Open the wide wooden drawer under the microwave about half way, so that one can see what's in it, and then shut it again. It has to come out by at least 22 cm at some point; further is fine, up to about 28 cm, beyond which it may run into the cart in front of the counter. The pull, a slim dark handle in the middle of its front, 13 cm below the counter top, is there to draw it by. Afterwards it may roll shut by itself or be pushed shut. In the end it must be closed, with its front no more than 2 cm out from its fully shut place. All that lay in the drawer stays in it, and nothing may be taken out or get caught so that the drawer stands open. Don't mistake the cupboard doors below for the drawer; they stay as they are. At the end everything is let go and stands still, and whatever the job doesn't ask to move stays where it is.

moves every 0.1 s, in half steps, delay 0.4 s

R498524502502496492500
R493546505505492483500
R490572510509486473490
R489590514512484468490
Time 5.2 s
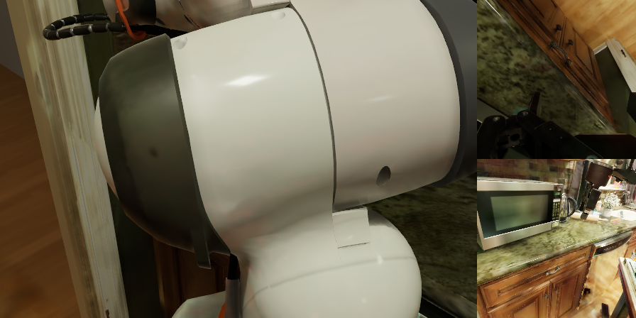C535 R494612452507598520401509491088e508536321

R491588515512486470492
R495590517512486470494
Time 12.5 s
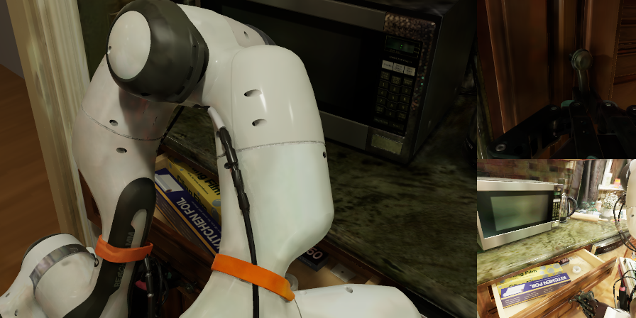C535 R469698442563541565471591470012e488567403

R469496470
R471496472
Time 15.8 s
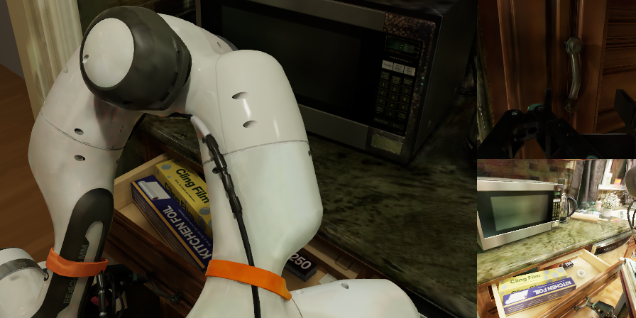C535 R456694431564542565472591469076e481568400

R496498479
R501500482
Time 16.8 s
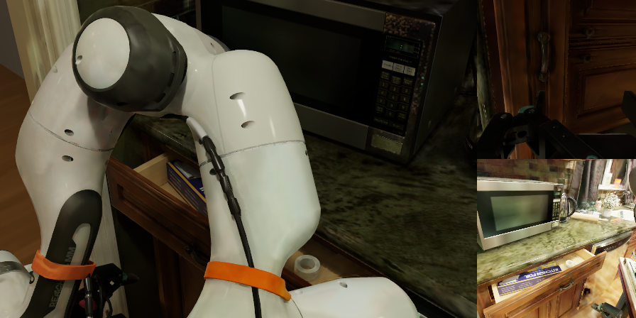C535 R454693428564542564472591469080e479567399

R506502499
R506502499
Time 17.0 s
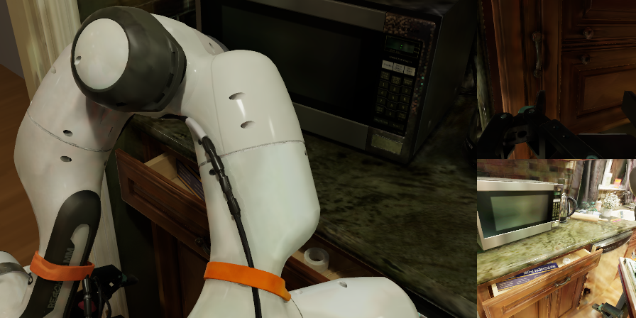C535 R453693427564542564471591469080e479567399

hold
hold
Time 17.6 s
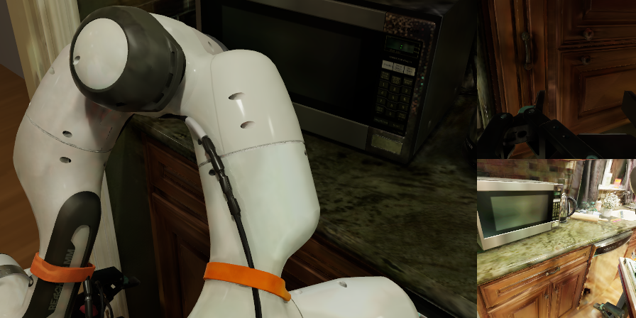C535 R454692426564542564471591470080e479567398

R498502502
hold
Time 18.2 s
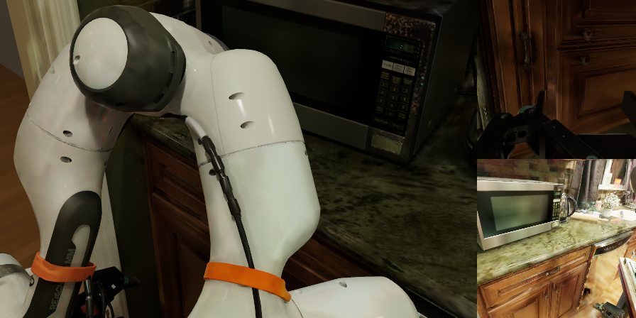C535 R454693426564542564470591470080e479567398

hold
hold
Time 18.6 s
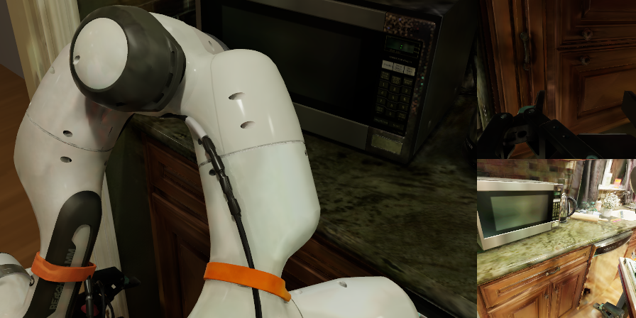C535 R454693426564542564470591470080e479567398

hold
hold
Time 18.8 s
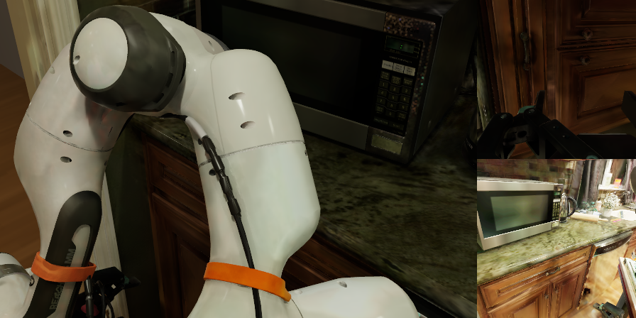C535 R454693426564542564470591470080e479567398

hold
hold
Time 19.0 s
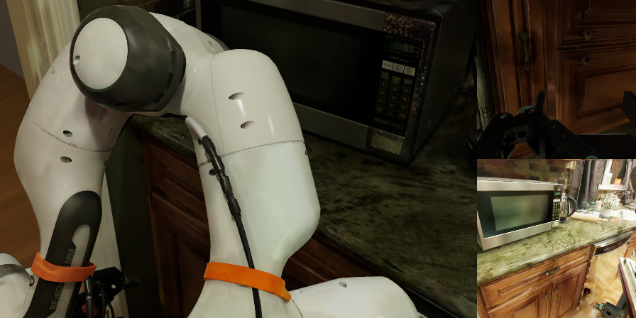C535 R454693426564542564470591470080e479567398

done
